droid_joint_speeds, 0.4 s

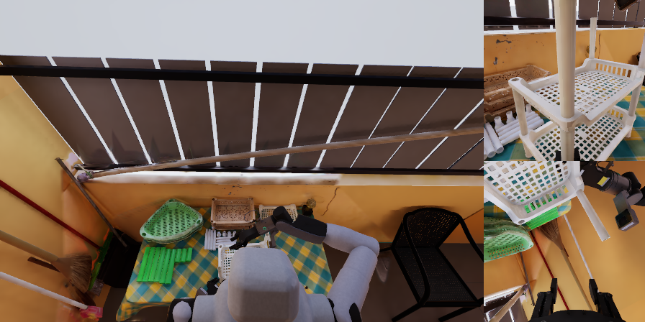R joints 73 44 -82 -112 -91 -44 -23, 283 91 358, -21 83 -51, -89 6 46, 44. L joints 58 7 -8 -104 -2 -32 -39, 192 147 119, 77 -58 -26, -60 -80 0, 16. Camera -74 72 1280, 68 -2 -73, -1 -100 2

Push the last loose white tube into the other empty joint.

[-0.27, 0.26, 0.09, 0.37, 1.22, -0.04, 0.59, 0.38, 0.00, 0.00, 0.00, 0.00, 0.00, 0.00, 0.00, 1.00]
